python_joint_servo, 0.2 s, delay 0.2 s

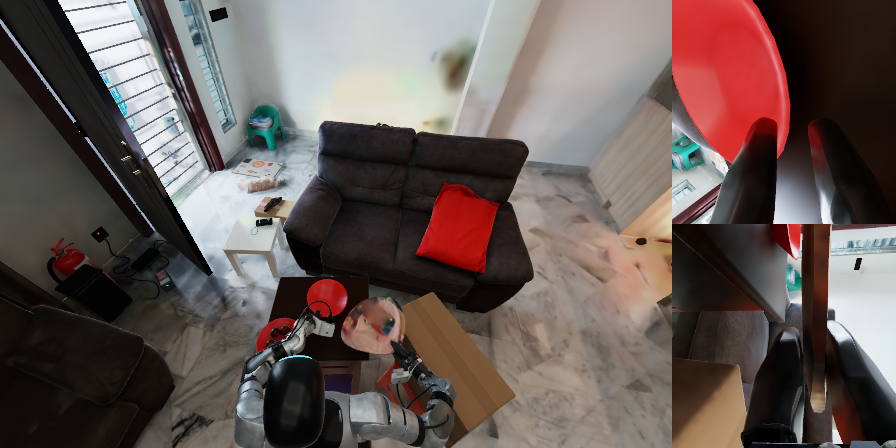R joints 13 -53 -4 32 -70 -60 -46, 227 -275 834, 83 54 -13, 11 6 99, 11. L joints -51 22 -57 7 44 33 -55, 364 -16 803, 57 -29 -77, -68 34 -64, 19. Camera -117 -65 1808, 70 -4 -71, -8 -100 -2
right.servo_j([0.228, -0.926, -0.067, 0.556, -1.224, -1.040, -0.797])
right.gripper.move(0.011)
left.servo_j([-0.886, 0.379, -0.996, 0.123, 0.763, 0.584, -0.952])
left.gripper.move(0.019)

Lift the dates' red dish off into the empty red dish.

right.gripper.move(0.000)
left.servo_j([-0.763, 0.762, -0.849, -0.399, 0.708, 0.599, -1.172])
